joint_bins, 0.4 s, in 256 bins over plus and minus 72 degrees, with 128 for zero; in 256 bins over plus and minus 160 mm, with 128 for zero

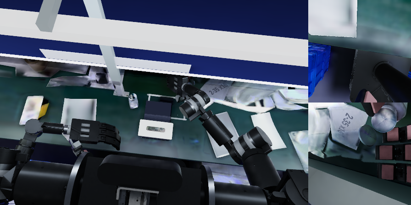R joints 145 -94 -144 -52 -143 -43 115, 629 -185 119, -5 -11 -99, 99 14 -7, 35, tips -24 92 162, -27 137 165, -39 147 131, -36 166 105. L joints 84 58 101 88 -102 -77 -103, 187 295 162, -79 -47 -39, -60 48 64, 117, tips -33 -93 162, 55 -217 211, 50 -243 185, 42 -260 153. Camera 22 -24 1405, 34 2 -94, 11 -99 2

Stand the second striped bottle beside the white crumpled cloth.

124 132 134 116 124 120 128 75 128 128 128 129 127 127 128 128 128 128 128 128 128 128 128 128 128 128 128 244 128 128 128 128 128 128 128 128 128 128 128 128
